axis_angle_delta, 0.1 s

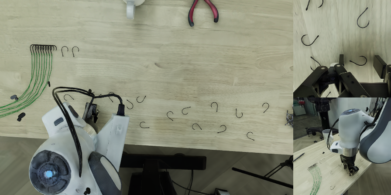R 461 151 11, 0 0 -100, -98 20 1, 54. Camera 645 -10 751, -15 2 -99, 1 -100 -2

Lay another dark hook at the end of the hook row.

position: -0.1 -0.1 0.1; rotation: -0.86 0.40 0.32 0.1; gripper: 5.0
